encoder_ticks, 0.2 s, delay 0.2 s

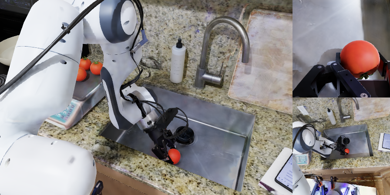R joints 18 47 -12 -120 -56 138 -37, 469 -87 26, -7 -70 -71, -98 -9 19, 58. Camera -92 -307 825, 66 41 -63, 53 -85 0
2254,2587,1915,682,1408,3614,1632,58

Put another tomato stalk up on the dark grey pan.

2255,2584,1915,678,1408,3609,1631,18
